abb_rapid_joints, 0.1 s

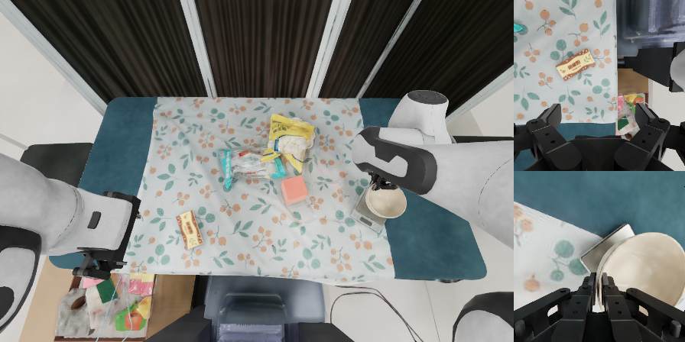R joints 1 25 -13 -116 -4 128 13, 531 -390 93, -23 -10 -97, -89 -37 25, 6. L joints -1 -40 0 -153 1 111 46, 325 247 306, -4 2 -100, -100 4 4, 85. Camera 282 -25 761, 40 3 -92, 2 -100 -2
T_ROB_R: MoveAbsJ [0.7,24.8,-13.0,-115.9,-3.7,128.2,13.1], vmax, fine, tool0;
T_ROB_R: g_MoveTo 6.4;
T_ROB_L: MoveAbsJ [-0.8,-40.0,-0.5,-153.4,1.0,111.5,45.8], vmax, fine, tool0;
T_ROB_L: g_MoveTo 84.9;

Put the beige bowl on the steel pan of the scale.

T_ROB_R: MoveAbsJ [0.3,27.5,-12.6,-114.8,-3.0,129.9,12.9], vmax, fine, tool0;
T_ROB_R: g_MoveTo 0.2;
